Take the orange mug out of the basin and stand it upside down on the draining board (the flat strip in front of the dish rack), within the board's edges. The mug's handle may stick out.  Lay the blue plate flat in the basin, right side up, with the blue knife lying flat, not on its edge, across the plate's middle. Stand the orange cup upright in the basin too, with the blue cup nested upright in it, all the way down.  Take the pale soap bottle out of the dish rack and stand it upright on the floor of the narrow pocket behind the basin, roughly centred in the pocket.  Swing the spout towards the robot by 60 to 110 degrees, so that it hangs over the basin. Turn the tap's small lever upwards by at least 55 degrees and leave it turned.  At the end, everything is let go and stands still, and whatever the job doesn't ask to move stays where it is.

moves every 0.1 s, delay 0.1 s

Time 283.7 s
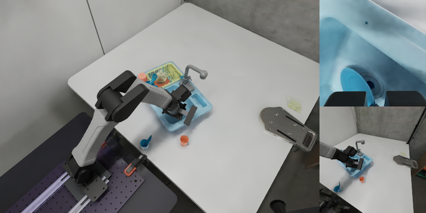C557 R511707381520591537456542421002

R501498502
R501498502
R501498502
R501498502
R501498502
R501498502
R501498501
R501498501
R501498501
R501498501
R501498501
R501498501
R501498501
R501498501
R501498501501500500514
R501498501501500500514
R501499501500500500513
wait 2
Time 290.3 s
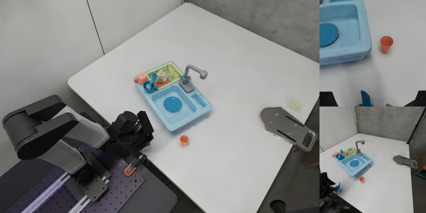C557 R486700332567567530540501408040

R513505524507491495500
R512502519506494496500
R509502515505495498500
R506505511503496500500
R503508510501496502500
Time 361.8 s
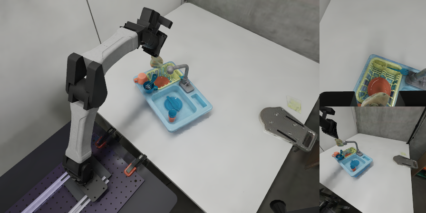C557 R495649416536570561580510441015

R488475471510521502500
R492483480508517502500
R493495478504516502500
R494502475501516502500
R492508469499516502500
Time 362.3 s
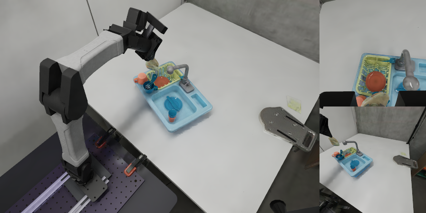C557 R490643403547568556566515426015

R494511467497515501500
R497514465496515500500
R501516467495514500500
R513513468497516498500
R526507470500518495500
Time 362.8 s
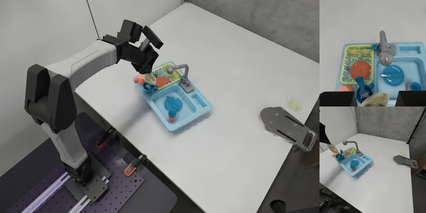C557 R488650390555572543553509416015

R524501478502515495500
R535495484505514492500
R542491490508512490500
R540490494508510490500
R544493496508509489500
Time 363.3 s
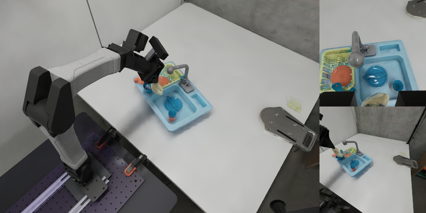C557 R497654380564570531540504409015

R546494499507508488500
R550499500507509488500
R553503499505509488500
R555509499504509489500
R555513498502509491500
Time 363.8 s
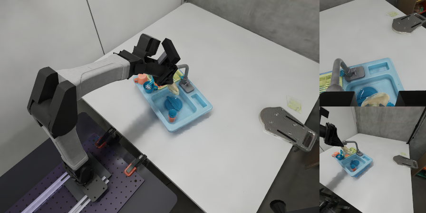C557 R513651377575559528530507405015

R540510501502506493500
R540506506503506495500
R545501513505507495500
R552501516506508495500
R552512516505509500500
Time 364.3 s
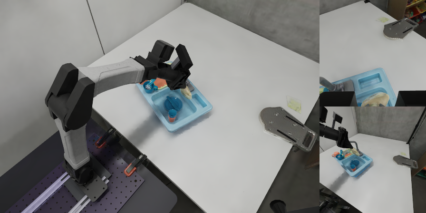C557 R528655376580556522523505403015

R546522516503510506500
R540530518502510511500
R523529510500507511500
R514533508498505513500
R509534507497504514500
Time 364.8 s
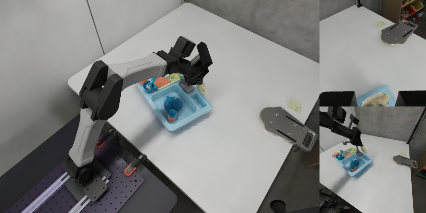C557 R544659383580557516513509401015

R512532513499504513500
R509534510499503513500
R504535506498502513500
R502533504498502512500
R500528502499501510500
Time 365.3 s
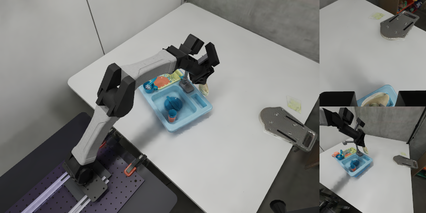C557 R550664387576564512509508401015

R499527501499501509500
R499527501500501508500
R500527502500501507500
R500529502500501507500
R500528502500500507500
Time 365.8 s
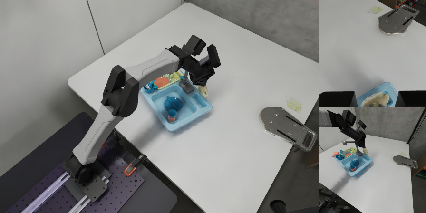C557 R550667388573567510507506400015

R501525503501500506500
R501521502501500506500
R501518503502500505500
R501517503502501505500
R500518502502501505500
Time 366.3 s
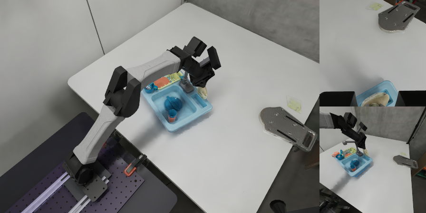C557 R550669388572569509507506400015

R500518502501500505500
R499517501501500504500
R499512500500500503500
R499505501
hold
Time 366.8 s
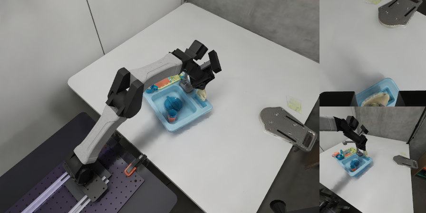C557 R550674388569572509506507400015

R500498501
R501497501
R501498501
R501498501
R501498501
R501498501
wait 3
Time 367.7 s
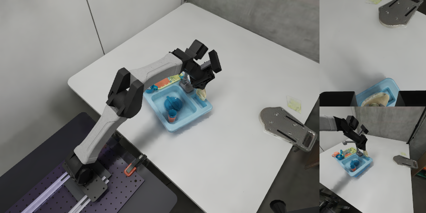C557 R550673388569571510506508400015

hold
R499510499499500501500
R498518498497500502500
R498518498497500502500
R498522498497500503500
R498521498497500503500
R498515498
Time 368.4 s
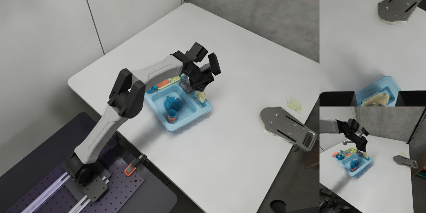C557 R550678388568573508506505400015

R498512499
R498509499499500501500
R499508499
R498510499
R498512498498500502500
R498514498
R498514498
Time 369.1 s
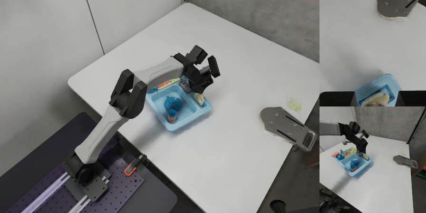C557 R549682387566575507506504400015

R498509499
R499504499
R500503500
R501503501500500499500
R502504502
R502505502
R502504502
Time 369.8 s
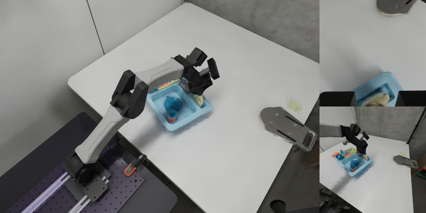C557 R549685387565576506506503400015

R502503502
R502500502
R502500502
R502500502
R502500502
R502500502
hold
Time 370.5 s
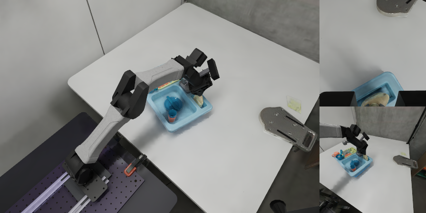C557 R549685387565575506506503400015

hold
R500502499
R500502498
R499502498
R500502498
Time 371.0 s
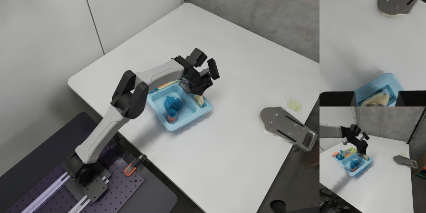C557 R550685388566575507506504400015

hold
hold
hold
R500499500500500500521
R500499500500500500521
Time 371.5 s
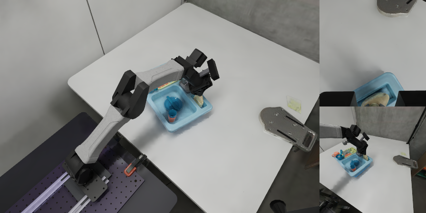C557 R549686388566575506506503400018

R500499500500500500514
hold
hold
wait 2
R486483498502501501500
R473468496504503502500
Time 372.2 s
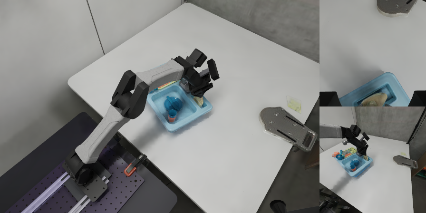C557 R549686387566575506506503400036

R476467496511505505500
R488461502519506505500
R495468509525507507500
R495478513528506509500
R495483515530507510500
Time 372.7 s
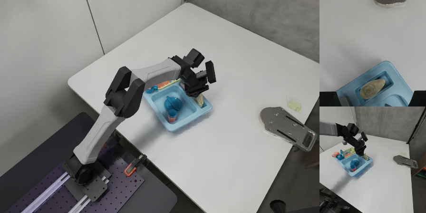C557 R543684386560579510499513401036

R494481518532507510500
R494476523533507508495
R495471526535507505495
R496470528535508503490
R496472528535509503494
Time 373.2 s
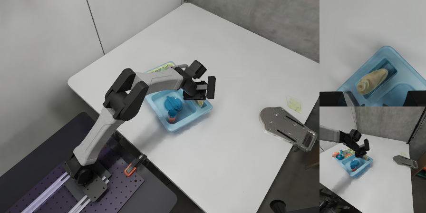C557 R539691387550583524483537408028

R498469529536510501490
R499466529536510500500
R502461528536510498490
R505456529536511497500
R507450531537511496495
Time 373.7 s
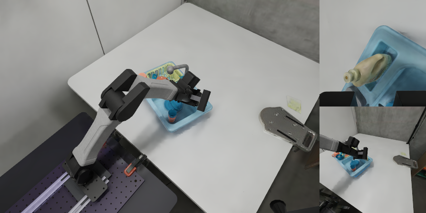C557 R535695392550577540467559427011

R507446533537510495500
R505454530531507496494
R504463524524505497495
R501473520519502498496
R496483516514500500500
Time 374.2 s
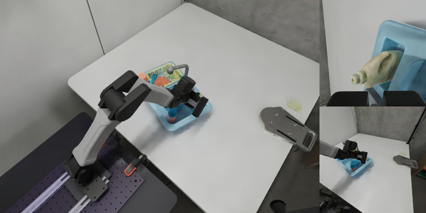C557 R538691397559563551460578452000

R493490512510499501500
R493496510507498502500
R494502510505497502505
R494506510504497503500
R494507509503497503500
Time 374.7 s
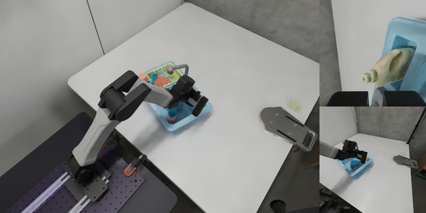C557 R539689399561558554460582459000

R494505509503497503500
R494501510503497502500
R495497510504497502500
R495496510504496501500
R496494510504497501500
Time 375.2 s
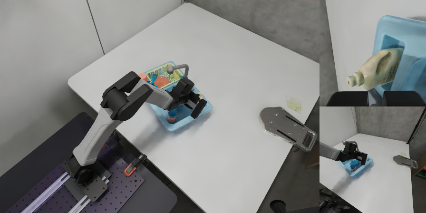C557 R538693399560560553458580458000

R496493510504497501500
R496493510504497501500
R496493510504497501500
R497493509504497501500
R498494507503497500500
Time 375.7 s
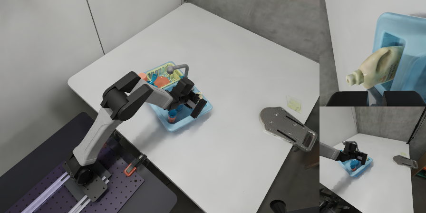C557 R538692400559559555458580458000

R499497504
hold
hold
hold
hold
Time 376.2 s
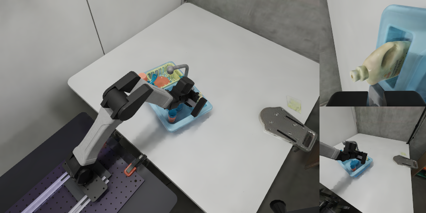C557 R537692401557558558458581459000

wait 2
R498500502
R496500504
R494500506500499500500
R494500507
R495500505500499500500
R497500504
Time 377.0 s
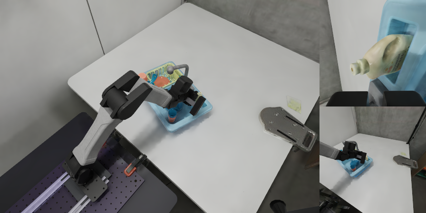C557 R535691403557558559459581459000

R498501503
R498501503499500500500
R498501502
hold
hold
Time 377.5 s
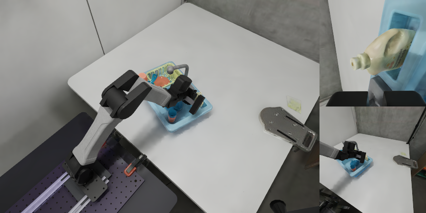C557 R534691405556558559460582459000

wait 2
R501492500500500499500
R503484502501500498500
R503482502502500498500
R503479502502500497500
R504474503503500496500
R505469504503500496500
R507470505503500496500
R509470506503500496500
R508470505503500496500
R508471505504500495500
R507473504504500495500
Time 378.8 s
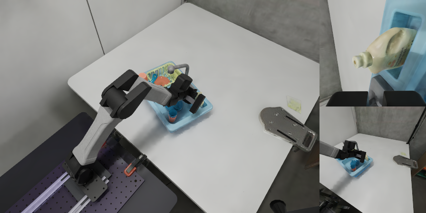C557 R535691405556558559459581458000

R507473504504500495500
R507473504504500495500
R507473504504500495500
R507473504504500495500
R506474504504500495500
R506475504504500496500
R506477503503500496500
R504483502503500497500
R502491501
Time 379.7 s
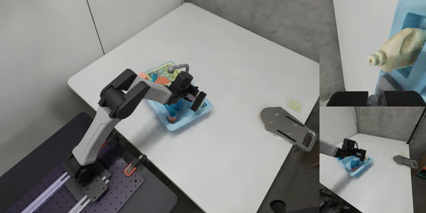C557 R536686406557555561462583460000

R500498500
R498509499
R494521496496500505500
R493525494495500506500
R493525494495500506500
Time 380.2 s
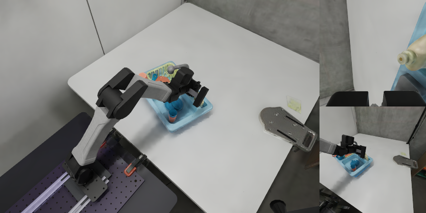C557 R538678408560549563467587464000

R494524494495501506500
R493524495495500505500
R494523495496500505500
R495520495496500504500
R496519495497500504500
R496517496497500503500
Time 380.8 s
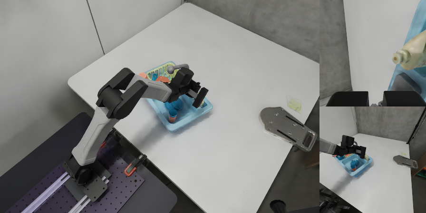C557 R537680408559551562465586463000

R497513498
R498507499
hold
R502496501
R493492489501500499514
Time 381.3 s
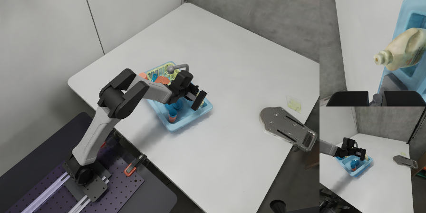C557 R536685406557555561462583460000

R485489477501500499508
R482483473501500498505
R490462482505500494511
R502444492508500490521
R504440496509500489522
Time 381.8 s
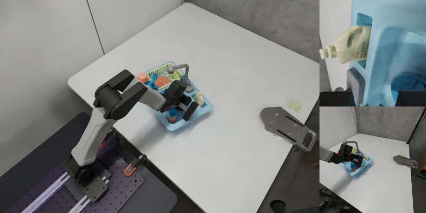C557 R525695396551566555454575453021

R502447495509499490515
R503457497507499491508
R503463497506499492515
R504463498506500492517
R503462497506499492508
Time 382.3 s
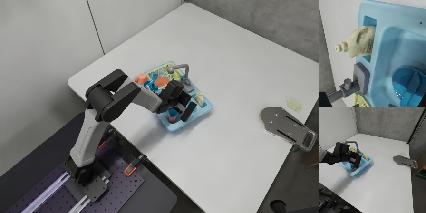C557 R522690392552565556454576454059

R505459499507499492500
R506460500507499491517
R506462499506500492517
R504464499506499492508
R506464500506499492500
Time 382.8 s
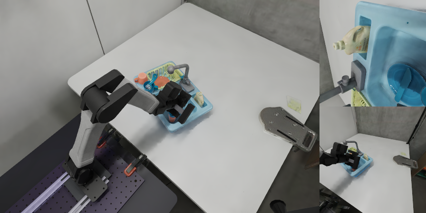C557 R520689389552565556454576454075

R508465502506499492500
R510465504506500491500
R510465504506499491500
R510465504506499491500
R510465505506499491500
R510467505506500492500
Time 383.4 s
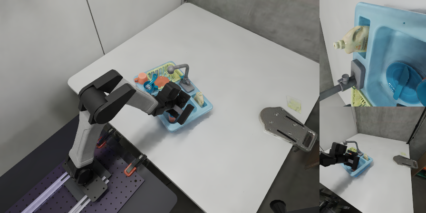C557 R519687389552564556454576454074

R507477504505500494500
R504491503502500497500
hold
R499505499
R499505499
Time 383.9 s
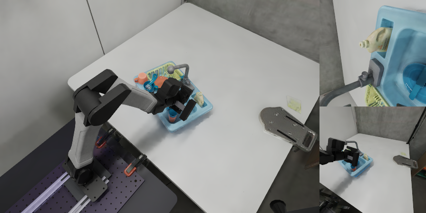C557 R522679390556557559460582459074

R499505499
R499505499
R499505499
R499505499
R499505499
R499505499
R499505499
R499504500
R499504499
R499504499
R499504500
R499504499
R499504500
R500504499
R500504499
R500504500
R500503500
R500502500
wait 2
R501498501
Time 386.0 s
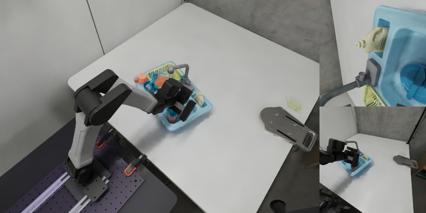C557 R521680390556559559459581458074

R501498501
hold
R501498501
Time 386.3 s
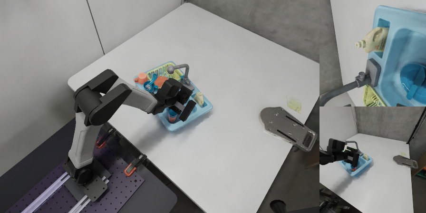C557 R521680390556559559459581458074

done
